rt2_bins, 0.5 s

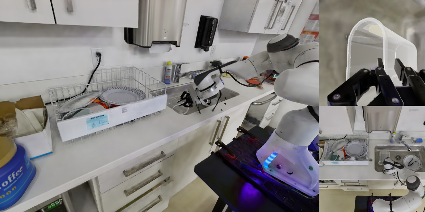R 663 -87 107, 63 37 -69, 76 -7 65, 27. Camera -38 701 669, 66 -56 -50, -60 -79 9

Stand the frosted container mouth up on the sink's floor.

0 154 118 181 130 151 130 255
